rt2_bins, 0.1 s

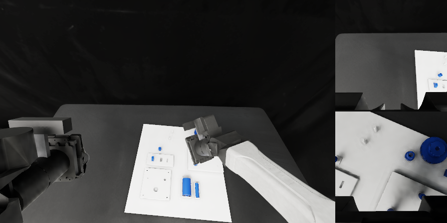R 395 -123 65, 38 12 -92, 31 -95 0, 31. L 341 248 235, 76 -1 -64, -2 -100 0, 27. Camera 187 33 632, 63 -6 -77, -5 -100 4

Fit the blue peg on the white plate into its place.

0 128 128 128 128 128 128 147 128 128 128 128 128 128 163
